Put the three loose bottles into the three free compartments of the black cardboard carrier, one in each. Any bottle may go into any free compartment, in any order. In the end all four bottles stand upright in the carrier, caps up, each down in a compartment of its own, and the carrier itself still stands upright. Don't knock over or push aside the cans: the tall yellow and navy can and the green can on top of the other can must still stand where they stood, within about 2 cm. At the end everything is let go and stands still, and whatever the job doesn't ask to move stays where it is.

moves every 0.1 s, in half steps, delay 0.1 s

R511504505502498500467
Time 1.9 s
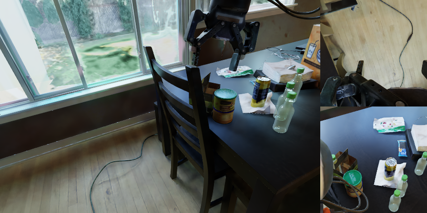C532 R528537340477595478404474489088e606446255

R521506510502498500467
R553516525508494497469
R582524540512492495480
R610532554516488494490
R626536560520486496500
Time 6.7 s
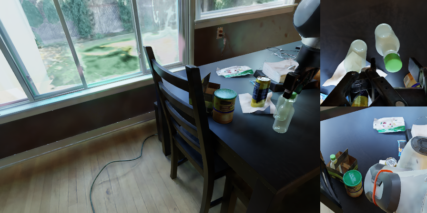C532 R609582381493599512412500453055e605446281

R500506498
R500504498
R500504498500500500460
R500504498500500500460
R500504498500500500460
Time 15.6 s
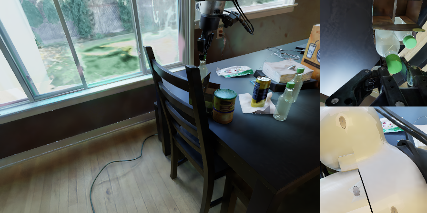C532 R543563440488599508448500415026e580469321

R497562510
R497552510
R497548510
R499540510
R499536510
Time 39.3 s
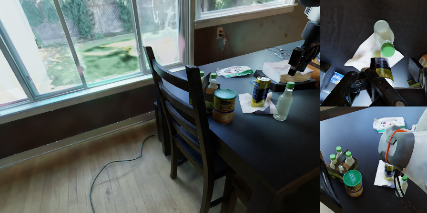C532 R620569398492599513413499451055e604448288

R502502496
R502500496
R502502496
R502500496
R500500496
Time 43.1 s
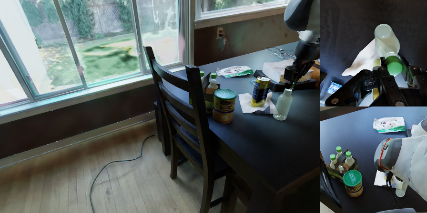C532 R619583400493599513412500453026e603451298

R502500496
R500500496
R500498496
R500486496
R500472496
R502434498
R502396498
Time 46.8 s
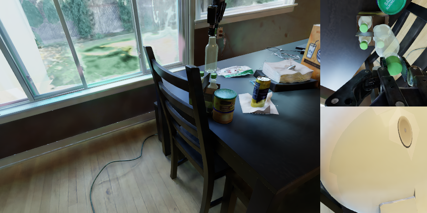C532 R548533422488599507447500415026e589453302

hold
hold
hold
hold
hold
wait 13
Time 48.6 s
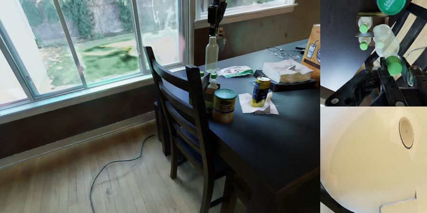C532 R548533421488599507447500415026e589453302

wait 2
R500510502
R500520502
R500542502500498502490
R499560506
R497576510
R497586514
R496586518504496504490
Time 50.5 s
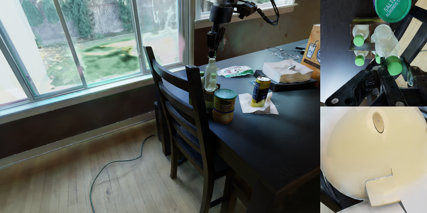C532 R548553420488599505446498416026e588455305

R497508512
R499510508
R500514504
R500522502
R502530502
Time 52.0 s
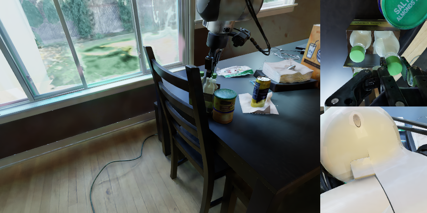C532 R548576422487599507448499415026e585461313

R502520498
R502518498
R502518498
R502512498
R502512498
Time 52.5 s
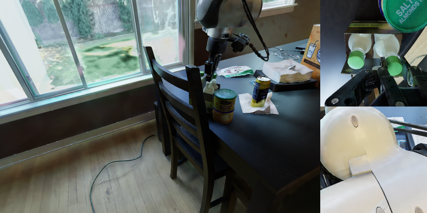C532 R548580422487599507448499415026e585462314

R502512498
R502510498
R502510498
R500506498
hold
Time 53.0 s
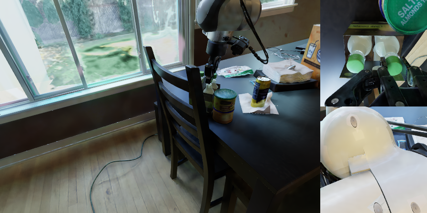C532 R548582422487599507448499415026e584463315

hold
hold
hold
hold
hold
hold
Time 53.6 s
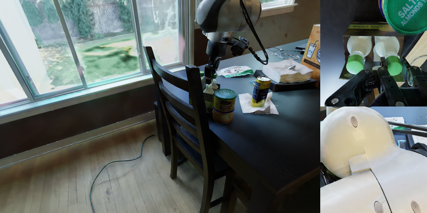C532 R548583422487599507448499415026e584463316

hold
hold
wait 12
R502500500500500500515
R502500500500500500515
R502498500500500500515
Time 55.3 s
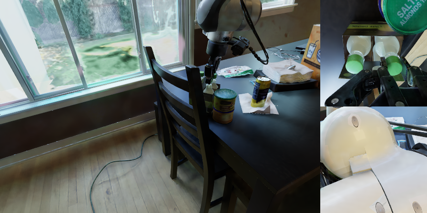C532 R548582422487599507448499415030e585463315

R502500500500500500508
R502492498
R504484498
R504452496
R503422494
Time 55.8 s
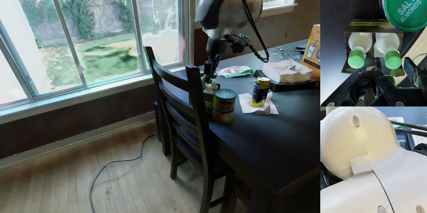C532 R547579422486599508448500415041e585461314

R505390491494500499500
R507366491494500497500
R509360493494500497500
R512364497493502495500
R514386497493504493500
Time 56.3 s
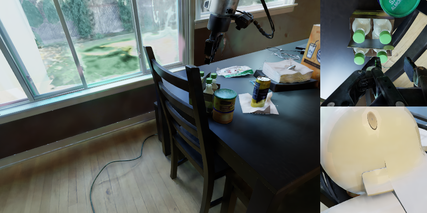C532 R546557422483598509449499414041e588456306

R514408501493504491500
R514442503493504491500
R515466505493504491500
R515488505493504491500
R515500507493504493500
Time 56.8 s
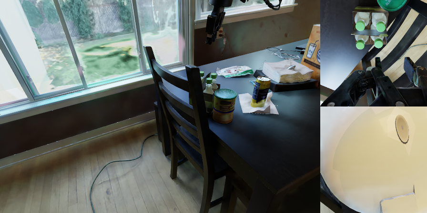C532 R546540421483598509450499414041e590453301

R515506505493506493500
R515508505493506493500
R515508505493506493500
R513508505493504493500
R511506507495504492500
R505506510497502494500
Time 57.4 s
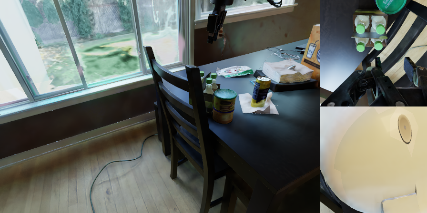C532 R548540420485599507449498414041e590453302

R499508508
R497506506
R496504502
hold
R498496498
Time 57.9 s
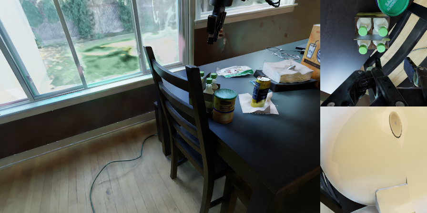C532 R548541422487599506448498415041e589454304

R500496498
R502498498
R502498496
R502500496
R502500496
R502500496
R502500496
R502500496
R502500496
R502500496
R502500496
R502500496
R502500496
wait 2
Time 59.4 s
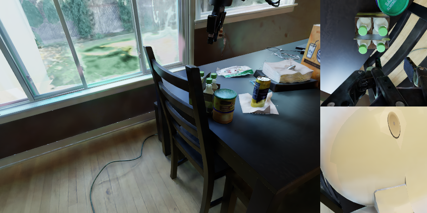C532 R548541422487599506448499415041e589454303

hold
hold
hold
hold
hold
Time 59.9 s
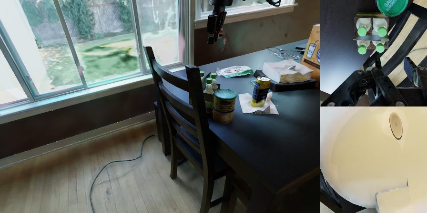C532 R548541421487599506448498415041e589454303

hold
hold
hold
hold
hold
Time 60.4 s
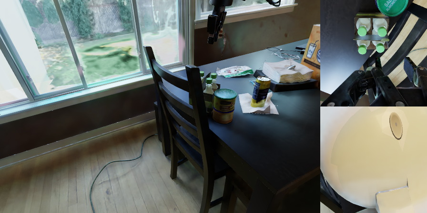C532 R548541421487599506448498415041e589454303

done
